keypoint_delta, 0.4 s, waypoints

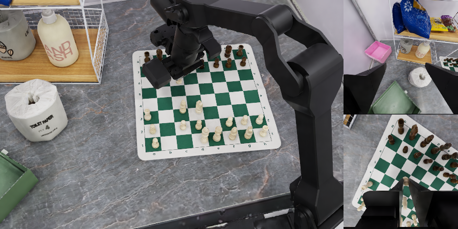R 21 654 539, -11 98 14, 81 1 59, 8. L -397 419 404, -17 64 75, 98 0 21, 86. Camera 712, 0 84 55, 100 -1 0

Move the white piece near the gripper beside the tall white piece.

R586470392507500505494500496 L500500500500500500500500500
